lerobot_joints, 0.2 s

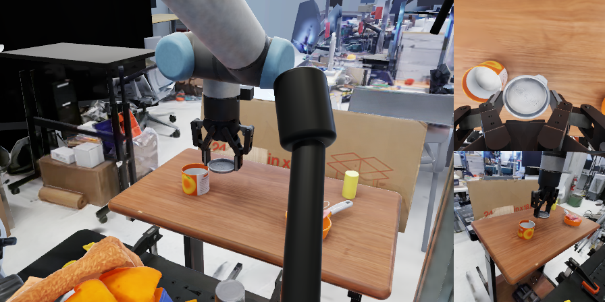R joints -183 -62 98 -126 -90 -11, 622 100 92, -1 0 -100, 14 -99 0, 62. Camera 3 -262 446, 79 45 -42, 49 -87 0
{"j1.pos": -183.1, "j2.pos": -61.6, "j3.pos": 97.9, "j4.pos": -125.8, "j5.pos": -90.1, "j6.pos": -11.2, "grip.pos": 73}

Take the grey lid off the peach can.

{"j1.pos": -187.5, "j2.pos": -59.8, "j3.pos": 100.4, "j4.pos": -130.4, "j5.pos": -90.1, "j6.pos": -15.6, "grip.pos": 58}
